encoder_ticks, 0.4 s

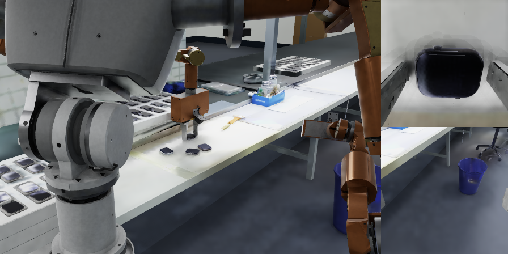R joints 98 -89 -63 -118 25 31 -7, 420 -459 100, 93 -1 -37, -2 -100 -4, 84. L joints -5 103 -29 -41 -51 89 50, 519 -14 16, -1 1 -100, -92 39 1, 55. Camera -713 -335 500, 91 24 -34, 25 -97 0
3160,1038,1327,708,2329,2403,1966,84,1991,3216,1718,1582,1463,3055,2613,55

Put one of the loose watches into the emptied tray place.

3160,1038,1327,708,2329,2403,1966,84,1980,3206,1716,1549,1453,3082,2610,54
